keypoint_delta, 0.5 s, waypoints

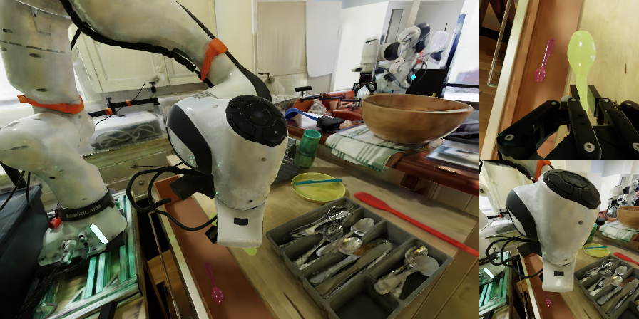R -43 356 345, -18 89 41, 73 -17 67, 15. Camera 437, -3 44 90, 100 6 0

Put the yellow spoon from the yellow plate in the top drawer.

R435590451547492535529493509
